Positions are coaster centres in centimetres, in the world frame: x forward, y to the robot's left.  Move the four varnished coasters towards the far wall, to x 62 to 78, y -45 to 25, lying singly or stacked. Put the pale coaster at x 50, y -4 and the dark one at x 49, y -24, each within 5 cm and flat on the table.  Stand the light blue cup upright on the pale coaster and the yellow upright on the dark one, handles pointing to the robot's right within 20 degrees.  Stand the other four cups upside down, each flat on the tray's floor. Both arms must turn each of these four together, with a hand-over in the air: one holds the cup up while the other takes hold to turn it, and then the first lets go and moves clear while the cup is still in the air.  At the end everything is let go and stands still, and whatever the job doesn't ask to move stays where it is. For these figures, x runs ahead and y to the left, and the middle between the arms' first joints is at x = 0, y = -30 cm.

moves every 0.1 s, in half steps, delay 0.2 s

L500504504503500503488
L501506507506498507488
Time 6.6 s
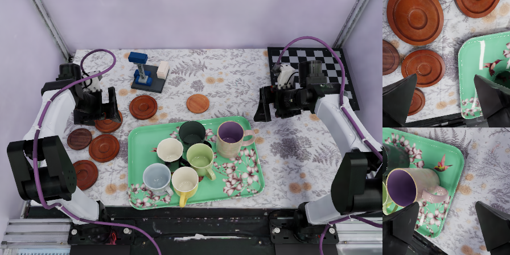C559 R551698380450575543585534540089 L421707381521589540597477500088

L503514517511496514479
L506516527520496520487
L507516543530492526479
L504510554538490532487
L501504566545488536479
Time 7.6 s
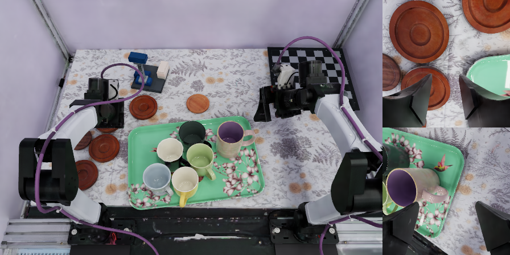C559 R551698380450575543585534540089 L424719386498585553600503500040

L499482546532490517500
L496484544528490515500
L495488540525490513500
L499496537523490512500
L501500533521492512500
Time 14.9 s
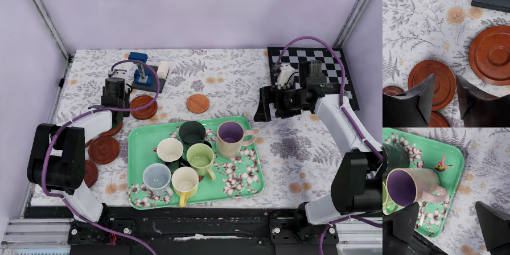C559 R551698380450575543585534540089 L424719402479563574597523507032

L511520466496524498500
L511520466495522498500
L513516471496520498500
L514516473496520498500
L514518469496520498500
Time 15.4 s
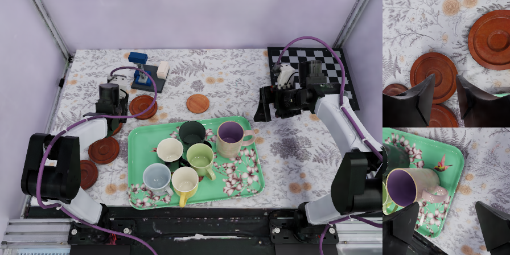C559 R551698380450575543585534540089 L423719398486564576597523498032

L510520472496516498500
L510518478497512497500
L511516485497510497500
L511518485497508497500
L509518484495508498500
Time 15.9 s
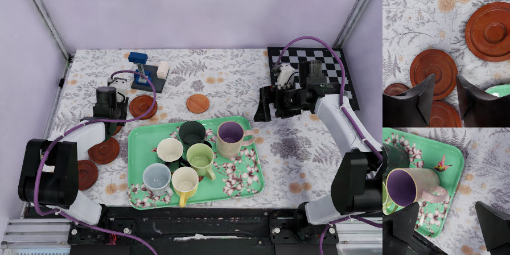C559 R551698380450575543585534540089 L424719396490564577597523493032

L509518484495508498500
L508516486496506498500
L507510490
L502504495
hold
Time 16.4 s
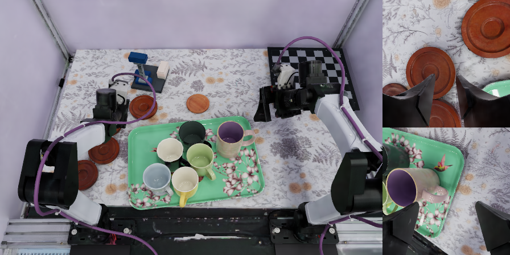C559 R551698380450575543585534540089 L425721394493565576597522490032

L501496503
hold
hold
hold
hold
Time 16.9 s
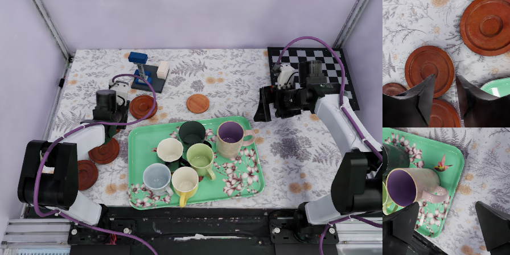C559 R551698380450575543585534540089 L425721394494565576597522489032

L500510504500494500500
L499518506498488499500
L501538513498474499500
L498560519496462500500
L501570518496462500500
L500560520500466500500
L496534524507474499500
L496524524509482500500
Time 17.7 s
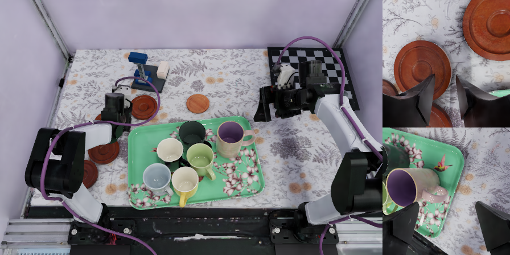C559 R551698380450575543585534540089 L425730394485568572597523499032

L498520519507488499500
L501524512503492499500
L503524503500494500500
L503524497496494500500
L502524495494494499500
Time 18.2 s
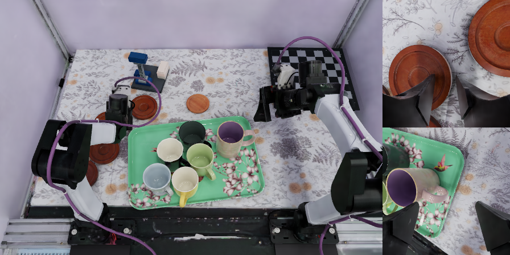C559 R551698380450575543585534540089 L424732398480563575597522508032

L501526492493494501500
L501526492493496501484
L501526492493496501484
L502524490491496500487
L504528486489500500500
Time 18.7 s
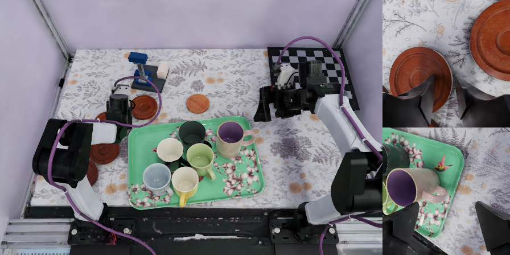C559 R551698380450575543585534540089 L424732399477562575597523510023

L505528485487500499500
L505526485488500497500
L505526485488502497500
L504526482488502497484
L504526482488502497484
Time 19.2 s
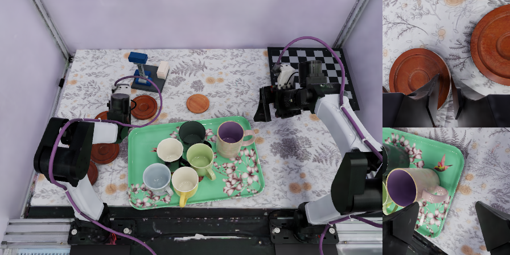C559 R551698380450575543585534540089 L424732400476560576596523512017

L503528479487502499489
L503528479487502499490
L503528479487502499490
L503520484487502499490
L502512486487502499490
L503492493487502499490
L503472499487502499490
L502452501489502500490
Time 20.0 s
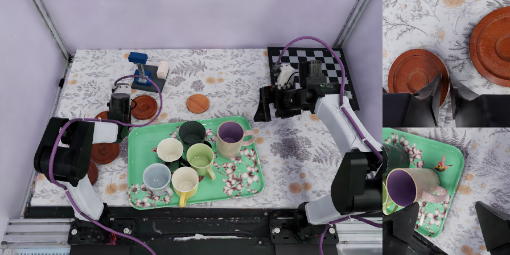C559 R551698380450575543585534540089 L424731400476561576597523513012

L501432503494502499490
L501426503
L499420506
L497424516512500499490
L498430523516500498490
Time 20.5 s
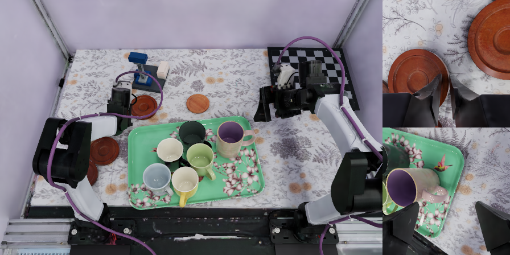C559 R551698380450575543585534540089 L425730398477569568597523509012

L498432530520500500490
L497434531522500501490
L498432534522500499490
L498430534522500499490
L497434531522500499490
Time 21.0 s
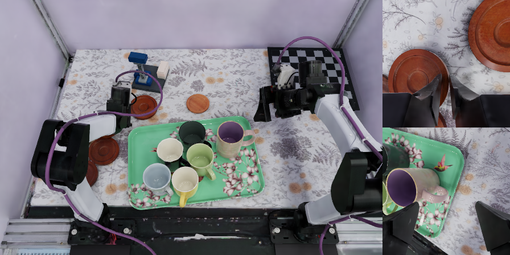C559 R551698380450575543585534540089 L425729396477572566597523508011

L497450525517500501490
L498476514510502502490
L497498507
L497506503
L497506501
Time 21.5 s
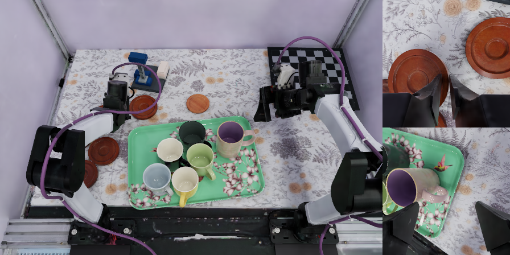C559 R551698380450575543585534540089 L426720400478565573597521510011

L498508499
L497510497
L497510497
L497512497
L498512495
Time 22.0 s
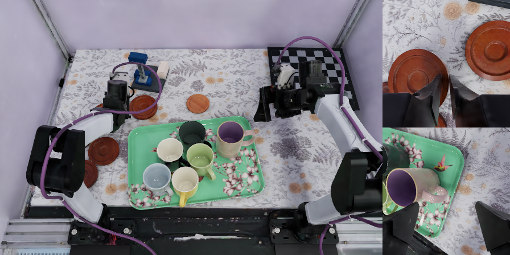C559 R551698380450575543585534540089 L426719401479564574597522509011

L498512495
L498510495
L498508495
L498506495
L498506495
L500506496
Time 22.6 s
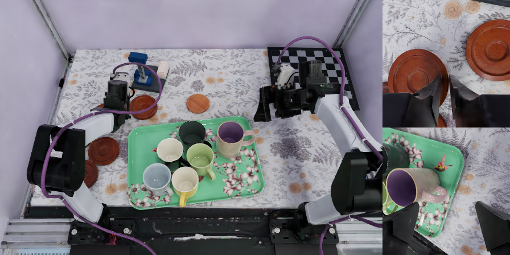C559 R551698380450575543585534540089 L425720401478564573597522509011

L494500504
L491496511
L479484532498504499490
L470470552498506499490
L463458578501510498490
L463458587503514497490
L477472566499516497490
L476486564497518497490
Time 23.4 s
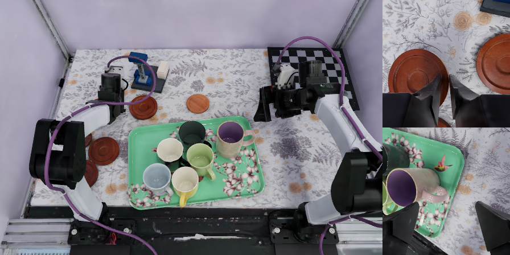C559 R551698380450575543585534540089 L419718408477564573597523510011

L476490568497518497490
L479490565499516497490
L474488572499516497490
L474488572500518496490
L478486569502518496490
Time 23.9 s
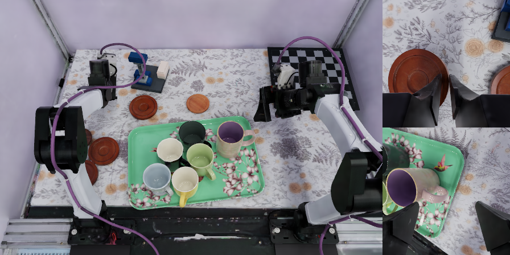C559 R551698380450575543585534540089 L411718421480565573597524505011

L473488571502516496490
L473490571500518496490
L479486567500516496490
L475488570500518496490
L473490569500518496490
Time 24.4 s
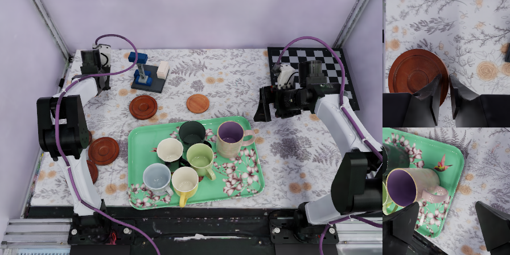C559 R551698380450575543585534540089 L404719434484565574597524500011

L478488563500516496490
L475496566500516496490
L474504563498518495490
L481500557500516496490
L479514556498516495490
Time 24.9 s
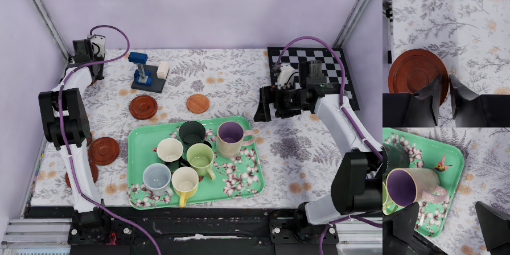C559 R551698380450575543585534540089 L397720447488565575597524495011

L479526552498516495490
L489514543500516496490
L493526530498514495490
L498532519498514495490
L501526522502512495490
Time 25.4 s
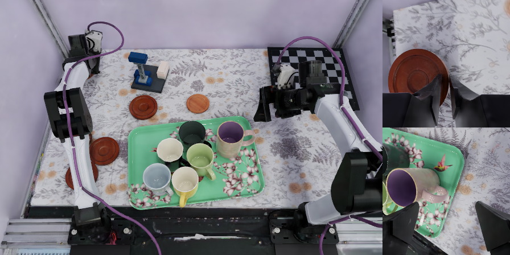C559 R551698380450575543585534540089 L391726458491565575597524490011

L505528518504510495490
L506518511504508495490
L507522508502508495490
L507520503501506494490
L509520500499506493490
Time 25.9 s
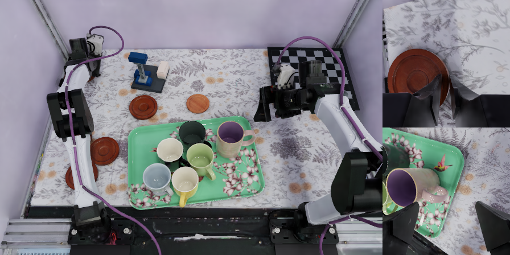C559 R551698380450575543585534540089 L390732461493565576596524488011

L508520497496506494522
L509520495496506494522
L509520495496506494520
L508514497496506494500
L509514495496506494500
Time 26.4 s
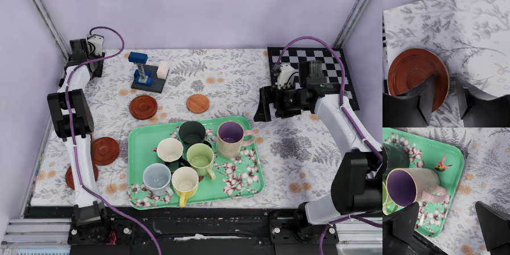C559 R551698380450575543585534540089 L390732461493564576596524488031

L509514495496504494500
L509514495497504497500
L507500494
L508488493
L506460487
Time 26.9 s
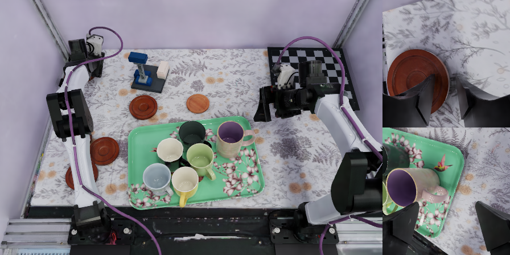C559 R551698380450575543585534540089 L390732461496564577596523486032

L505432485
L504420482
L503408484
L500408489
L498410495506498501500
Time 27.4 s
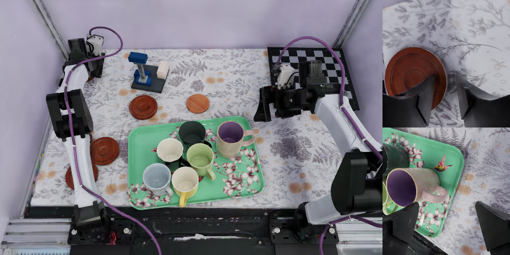C559 R551698380450575543585534540089 L391732460498567575596521484032

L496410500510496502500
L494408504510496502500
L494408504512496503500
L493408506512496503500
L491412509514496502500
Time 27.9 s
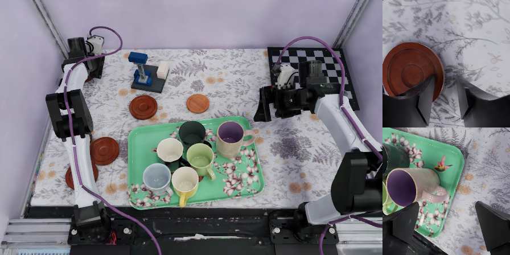C559 R551698380450575543585534540089 L392732458499570572596519482032

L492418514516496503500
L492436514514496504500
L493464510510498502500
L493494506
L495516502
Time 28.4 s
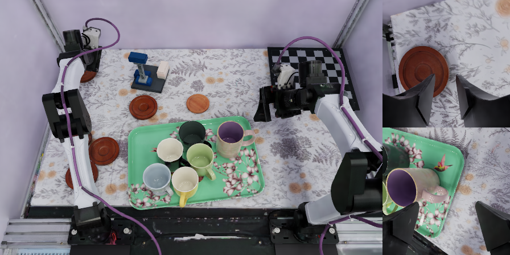C559 R551698380450575543585534540089 L391720458498566575596521484032

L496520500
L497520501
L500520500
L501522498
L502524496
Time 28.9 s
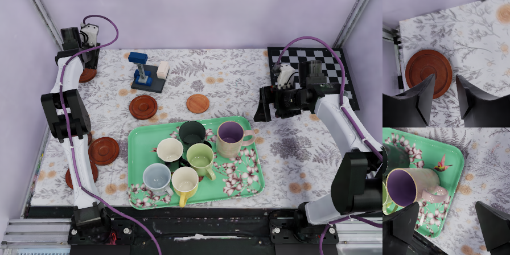C559 R551698380450575543585534540089 L390718459497564577596522485032

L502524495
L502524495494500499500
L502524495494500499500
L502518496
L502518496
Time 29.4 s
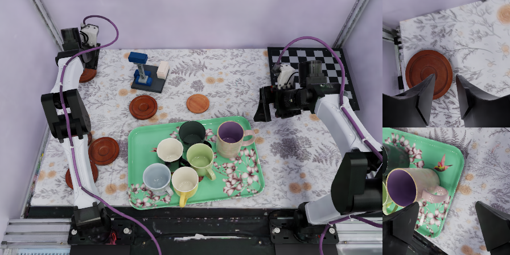C559 R551698380450575543585534540089 L390718460497564577596522485032

L502508495
L503496493
L511478476
L515462461498498499500
L526456437
L532426429508498501500
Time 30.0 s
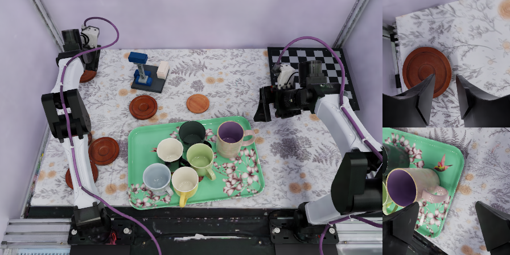C559 R551698380450575543585534540089 L391722457497567574597521485032

L528398447520498505500
L529390456528498506500
L534408458528498506500
L543436443520500505500
L546448437518500504500
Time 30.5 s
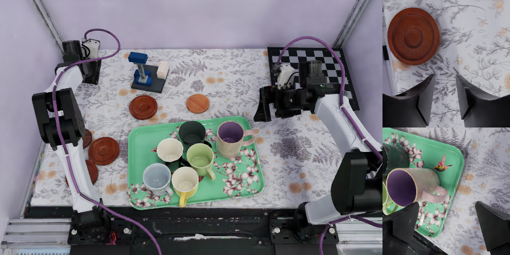C559 R551698380450575543585534540089 L394722440496571570597519486032

L543448438518500504500
L541444437519500502500
L538442440521498503500
L540446439521498503500
L541452437518498504500
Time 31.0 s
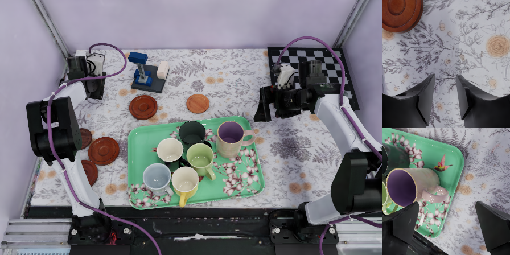C559 R551698380450575543585534540089 L400723423495571570597520487032

L542458436516500503500
L540460435516500503500
L537462431514498502500
L538466429514498502500
L537468431514498502500
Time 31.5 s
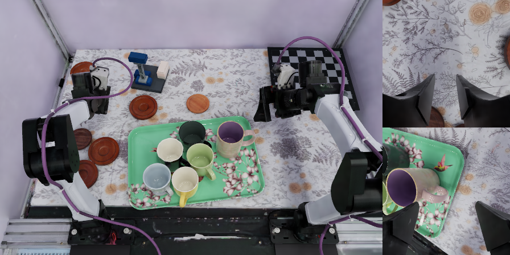C559 R551698380450575543585534540089 L407722406493570571597521489032

L538472429513498501500
L539476428513498501500
L537478427511498500500
L538482425511498500500
L536484424509496500500
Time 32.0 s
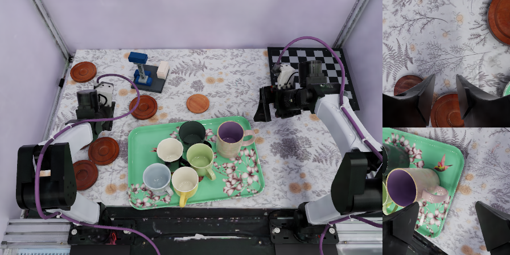C559 R551698380450575543585534540089 L414721390492568573597522490032

L536490420507496499500
L532494420
L522500437
L518504445
L516508450
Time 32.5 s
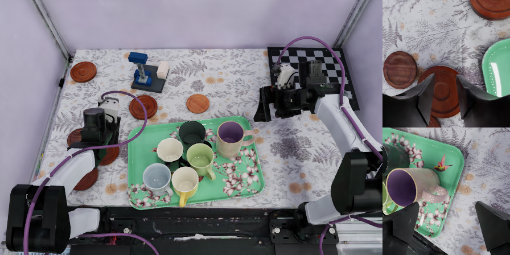C559 R551698380450575543585534540089 L420719375492564576597522491032

L516510450
L513506456
L510504463497496501500
L508506468
L507508470
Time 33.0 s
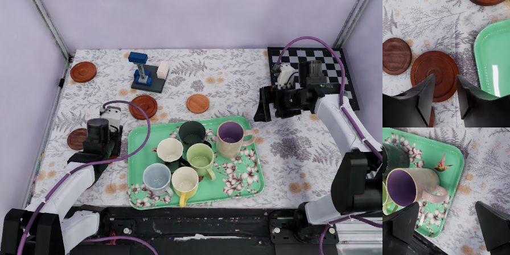C559 R551698380450575543585534540089 L423719368492564577597521492032

L507508470
L507506470
L509506471
L505506478
L504506482
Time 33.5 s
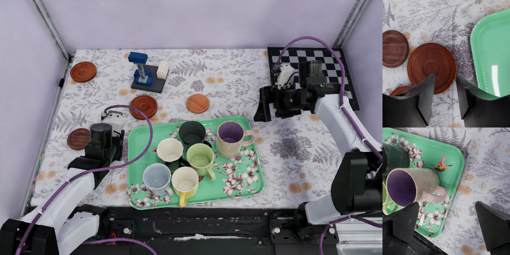C559 R551698380450575543585534540089 L425719364491564576597521493032

L501506487
L500506489
L502504490
L501504492
L501504492
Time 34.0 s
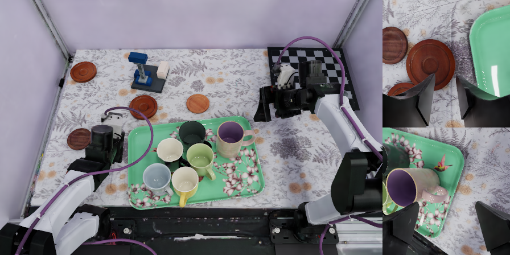C559 R551698380450575543585534540089 L425720362491564576598521494032

L500502496
hold
hold
hold
L501510507
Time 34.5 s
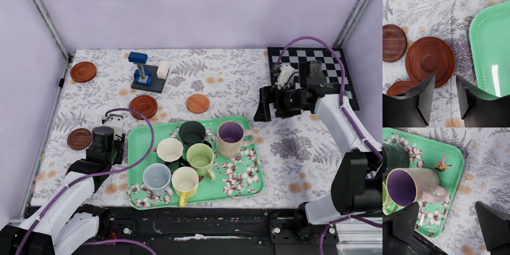C559 R551698380450575543585534540089 L425720361490565576597522494032

L501518513
L502540525
L505552537
L505548542507500499500
L505536542512500497500
L505516542517500497500
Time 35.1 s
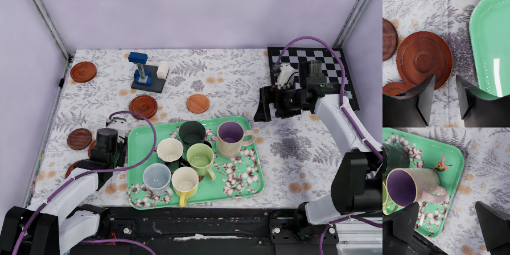C559 R551698380450575543585534540089 L425729361489569571597523492032

L504512535517500497500
L504516520510502498500
L504522506
L502522496
L501522492495504498500
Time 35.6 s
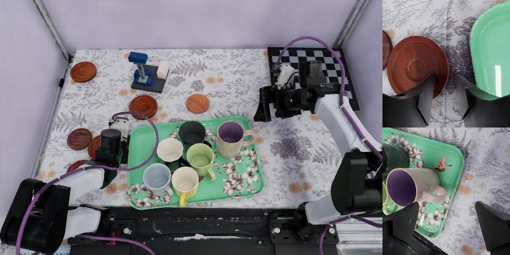C559 R551698380450575543585534540089 L425732367488563577597524495032

L501522487492504499500
L502522486490504498500
L504522486490504498483
L504524486490504498483
L504524486490504498487
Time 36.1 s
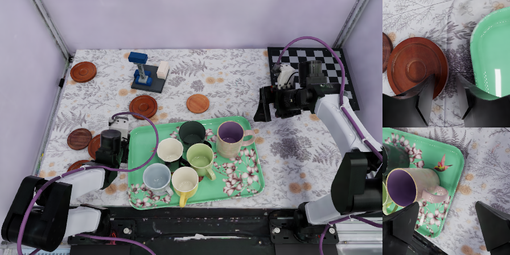C559 R551698380450575543585534540089 L425732368488561578597524496031

L506526483488504497500
L505526480486504496500
L505526478486504496500
L505526478486504496484
L505526478486504498484
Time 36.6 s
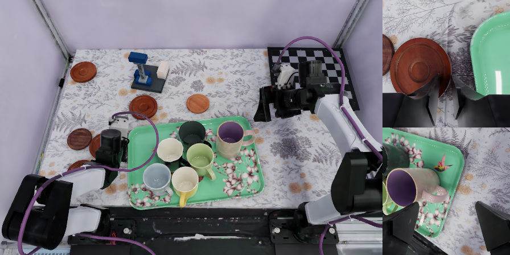C559 R551698380450575543585534540089 L425732369488560579597524497017

L504526477486504498489
L502528477486504498489
L504526477486504498489
L504518482486504498490
L502510486486504498490
L503488493487504499490
L503470499487504499490
L504448502489502500490
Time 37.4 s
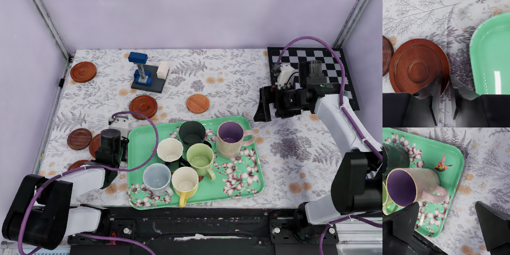C559 R551698380450575543585534540089 L426731370489560579597523496012

L500430509
L496422518
L494418528511496500490
L493426534517496501490
L494434539520494500490
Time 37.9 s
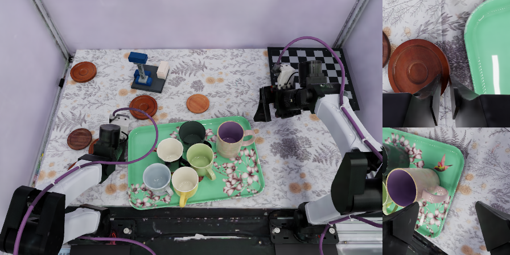C559 R551698380450575543585534540089 L427729365492571570597521489011

L494436543523494502490
L494434548526494501490
L496432553528494502490
L496430553529494500490
L498434549528496502490
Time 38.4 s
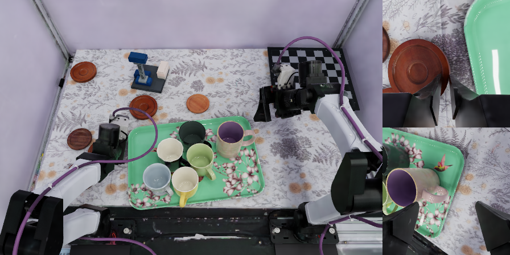C559 R551698380450575543585534540089 L427729363492574567597521488011

L494452537522496501490
L493474521513496501490
L493492510505498502490
L496500505
hold
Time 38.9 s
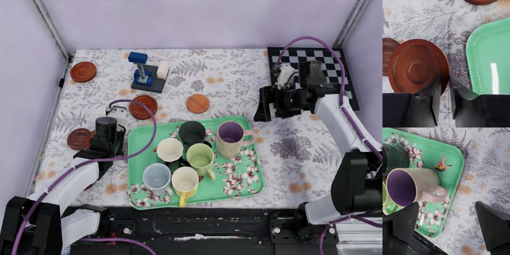C559 R551698380450575543585534540089 L427721369492565575597521493011

hold
L501506498
L502506496
L502506496
L502506496
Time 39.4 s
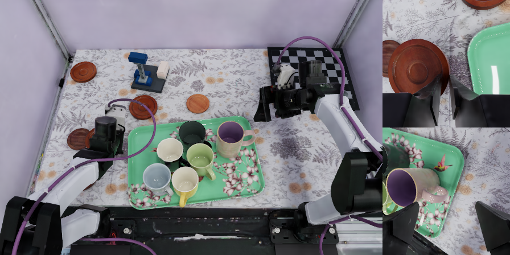C559 R551698380450575543585534540089 L426720370491564576597522494011

L502504496
L502504496
L502504496
L502504496
L497498507
L492492518
L480480544
L473466569
L479468561
L482474564502508496490
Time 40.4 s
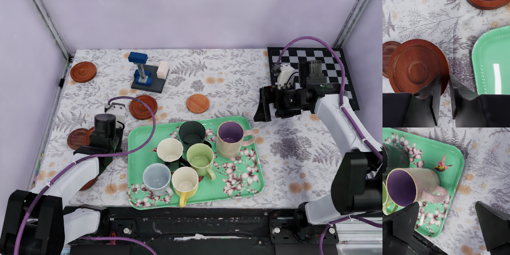C559 R551698380450575543585534540089 L424720373488565575597523495011

L483482567502510496490
L476480583502510496490
L474482593503510497490
L475482596506510496490
L475484596506510496490
